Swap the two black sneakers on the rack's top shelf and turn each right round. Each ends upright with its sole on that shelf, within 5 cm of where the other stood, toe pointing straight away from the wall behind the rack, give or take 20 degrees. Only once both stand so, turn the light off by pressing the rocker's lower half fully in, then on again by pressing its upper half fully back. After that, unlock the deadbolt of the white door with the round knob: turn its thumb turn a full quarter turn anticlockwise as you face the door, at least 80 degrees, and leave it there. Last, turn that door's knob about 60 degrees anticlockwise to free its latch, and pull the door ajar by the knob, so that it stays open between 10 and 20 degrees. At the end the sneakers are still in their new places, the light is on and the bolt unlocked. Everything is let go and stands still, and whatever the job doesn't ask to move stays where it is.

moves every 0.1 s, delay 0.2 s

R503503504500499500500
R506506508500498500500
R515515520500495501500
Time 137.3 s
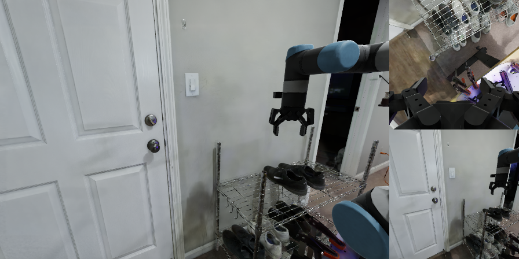C515 R587548398500600499599500487085

R524524530500492502500
R536536545499488502500
R546546557499485503500
R553554566499483503494
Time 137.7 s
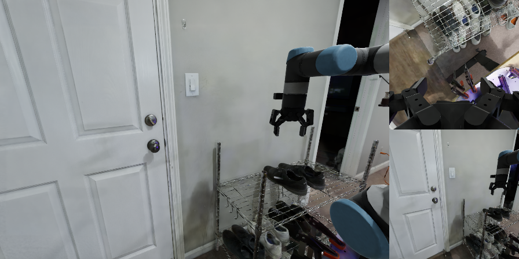C515 R591551403499600500600501492085

R558558572499481504494
R560563573499481504492
R560566573499481504490
R559571571499483504494
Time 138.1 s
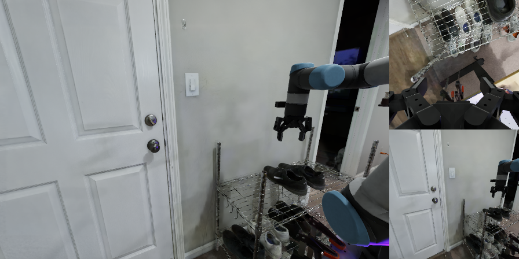C515 R604563420497600499600503507081

R557575569499484503500
R554580566499486503500
R552584563499487503500
R551586562499488503500
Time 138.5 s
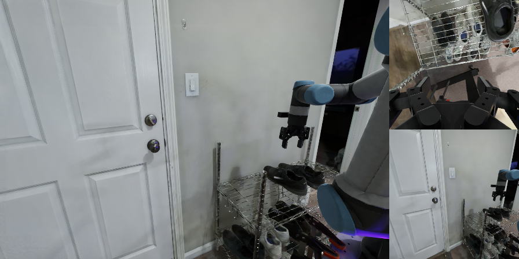C515 R616577435494600498598506519075

R550587561499489502500
R550587561499489502495
R549587560500489502495
R545580555500490502493
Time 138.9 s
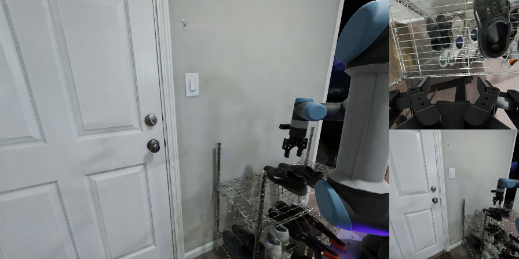C515 R631600452493600497595508530075

R540573550500491502490
R531557538500493502500
R524544528499495501500
R515529518499497501500
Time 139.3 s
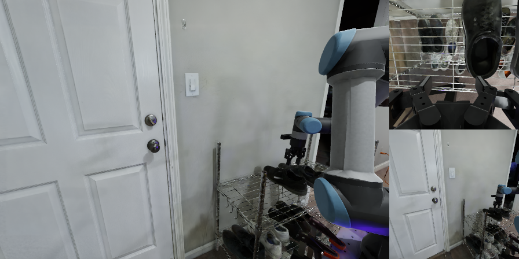C515 R640616464492600497592509538069

R509518510
R505510505
R503506501
R502504500
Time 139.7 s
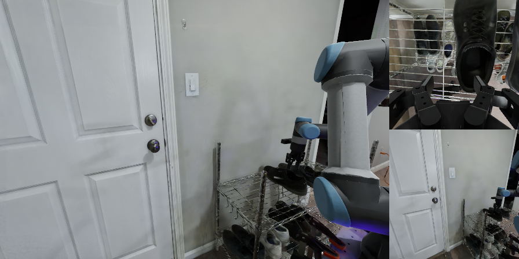C515 R645624470491600496591510541065

R501503499
hold
hold
hold
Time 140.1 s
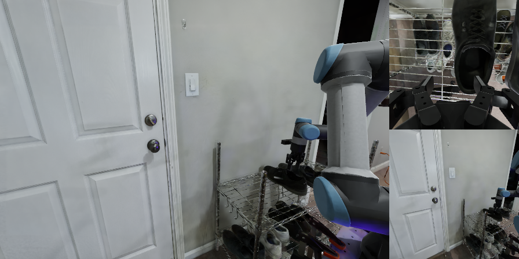C515 R645625470491599496591510541065

hold
hold
R499503500500500500482
R499508500500501500482
R499521501500501500482
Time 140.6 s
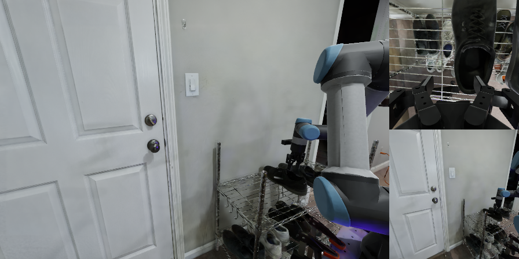C515 R645625470491599495591510541065

R498533501
R497545501500501500493
R495553500
R494555499
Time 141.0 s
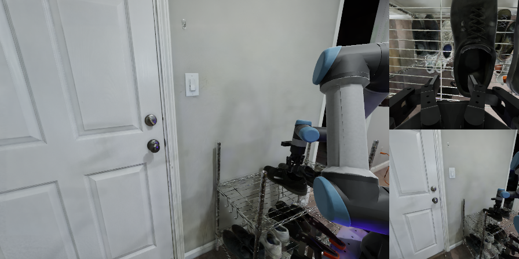C515 R645629470491599496591510540047

R494554498
R494546497
R495539497
R496529497500500500460
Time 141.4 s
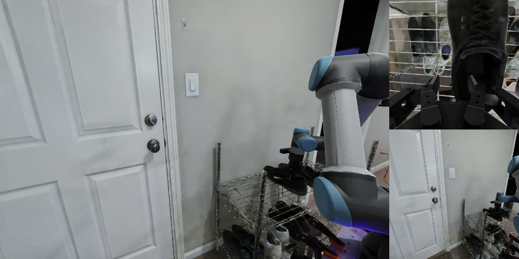C515 R645642471491599496591510539047

R496521498500500500460
R497513498500500500460
R497508499
R498505499500500500465
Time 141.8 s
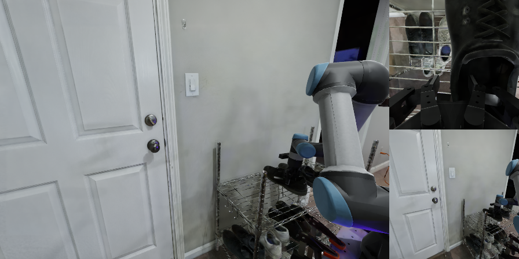C515 R644649470491600496591510539041

R498503499500500500480
R498502499500500500493
R498502499500500500493
R498502499500500500493
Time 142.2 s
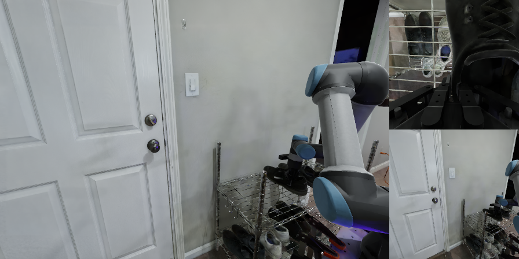C515 R644650470491600496591510539008

R498502499
R498502499
R498502499
R498496499
R498491499
R498477499
R498464499
R499461500
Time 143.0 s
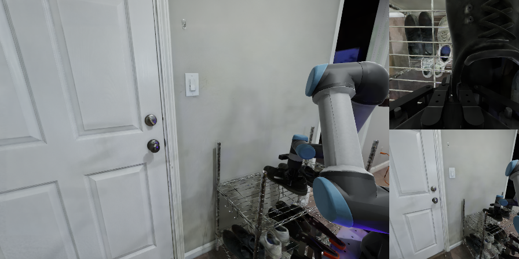C515 R644650470491600497591510539008

R499462500
R499472501
R499481501
R499488501
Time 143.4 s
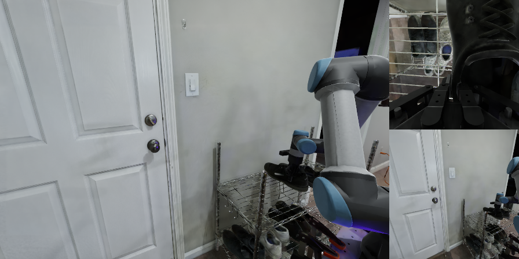C515 R644641470491599496591510539008

R499492501
R499494502
R499496502
R499498501
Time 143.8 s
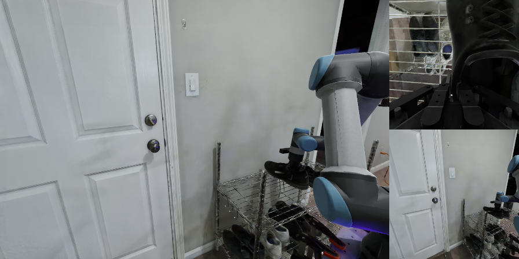C515 R644639470491599496591510539008

R500499501
hold
hold
hold
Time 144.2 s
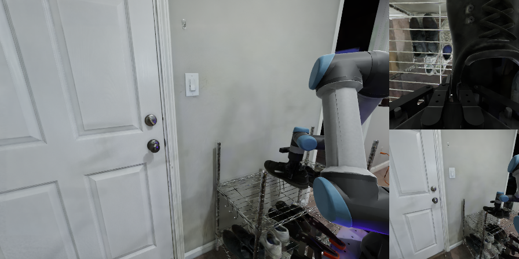C515 R643638470491600496591510539008

hold
R495501497
R490500494
R473500483499499501493
R458500473
R441502463
R429505455
R427511453499498500493
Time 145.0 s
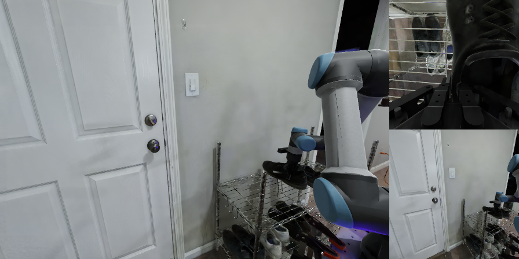C515 R638638467490599496591510540008

R428517453
R440523460
R452528467
R467529477
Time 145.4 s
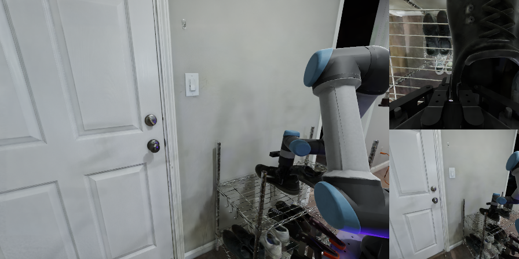C515 R621640457490599496591511541008

R480529484
R489524490
R494520493
R497514495499500500539
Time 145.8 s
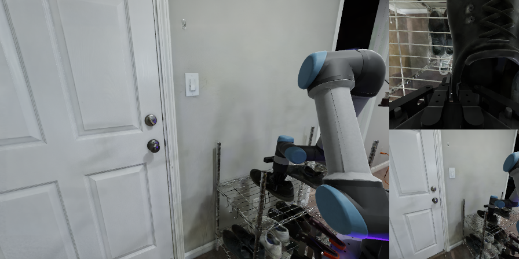C515 R612646452491599496590510541008

R498509495499500500539
R499506495499500500539
R499504496499500500539
R499504496499500500530
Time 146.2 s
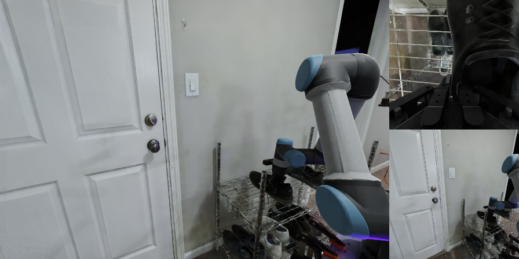C515 R611649452491599496590510542012

R500504496499500500515
R500503496
R500502497
hold
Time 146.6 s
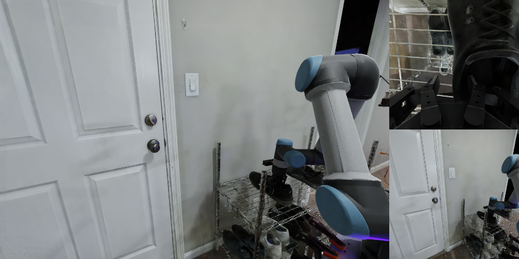C515 R611650451491599495590510541047

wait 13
R501495501
R501491502
R502476502
R504463502
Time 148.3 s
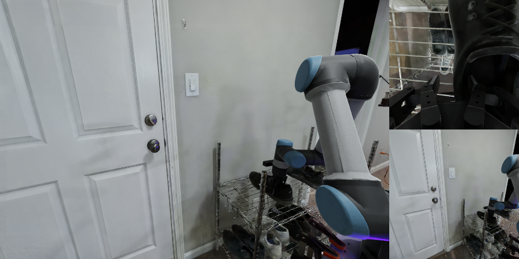C515 R611650450491599495590511541047

R508444504
R511429505
R523425511501501499500
R534425517
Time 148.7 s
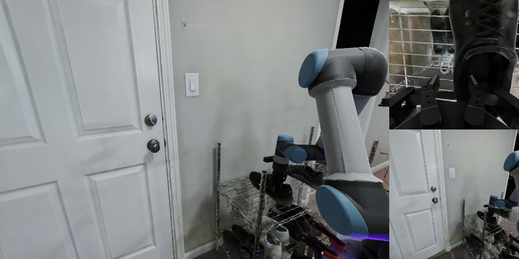C515 R611642451491599495590511542047

R553439526502503497512
R568453534502503496512
R583469541502504495518
R593481546502505494518
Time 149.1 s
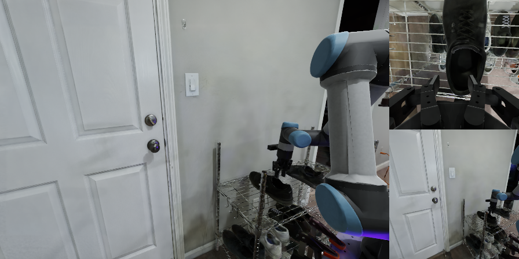C515 R619625455492600496591509541047

R599492549502505494512
R602501550502506494509
R603510550502506494505
R602515550502506494500
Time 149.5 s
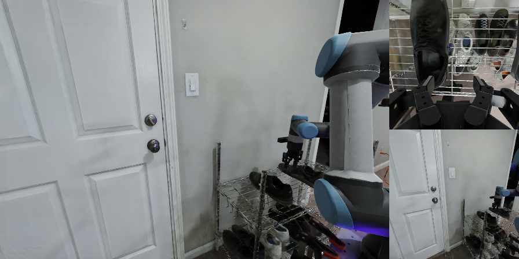C515 R640619465496600499593504537064

R594518545502505494500
R585519541502504495500
R566516532502503496500
R550513524501502497500
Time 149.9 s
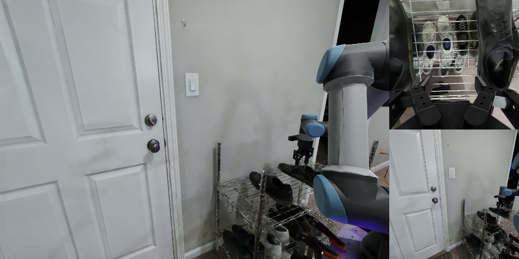C515 R667621478502600501595498533068

R532510515
R519507508
R510506504
R505505501
